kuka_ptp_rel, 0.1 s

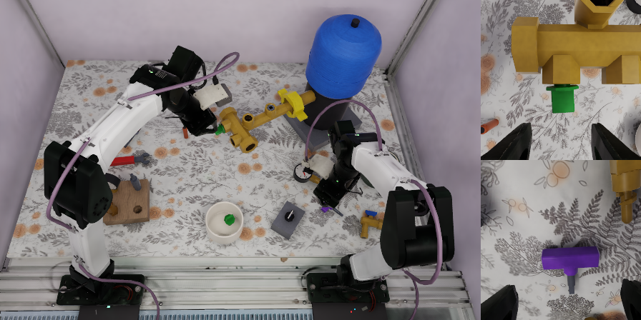R joints 7 85 53 -58 0 -42, 234 -282 69, -1 -1 -100, 74 -67 0, 66. L joints -28 109 104 -60 17 28, 373 45 200, 20 -45 -87, -87 -49 5, 41. Camera -161 4 956, 49 -4 -87, -1 -100 4

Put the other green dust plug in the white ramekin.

R: GRIP(67.6)
L: PTP_REL {A1 -1.31, A2 -0.77, A3 -1.09, A4 1.53, A5 -4.27, A6 -0.31}
L: GRIP(42.1)
